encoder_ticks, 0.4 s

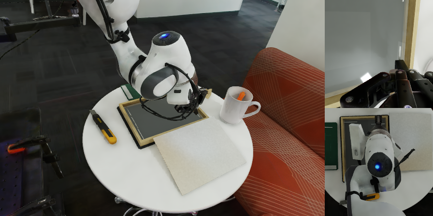R joints 4 46 -2 -110 -7 184 96, 717 42 40, 46 2 -89, 89 4 46, 1. Camera 326 -390 551, 37 64 -67, 90 -43 9
2097,2570,2025,798,1973,4141,3143,1

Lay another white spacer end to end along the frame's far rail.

2091,2602,2028,834,1972,4141,3140,0
